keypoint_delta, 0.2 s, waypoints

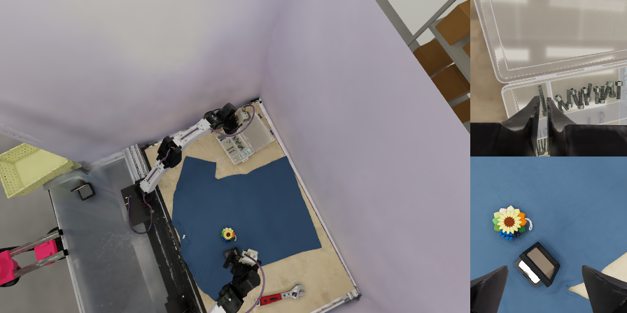R 26 1173 -190, 14 77 62, 94 9 -32, 89. L -4 1275 449, 56 83 11, 40 -15 -90, 8. Camera 1313, 0 97 23, 100 0 0

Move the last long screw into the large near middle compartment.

R500500500500499500500499500 L501510500497501504500500496
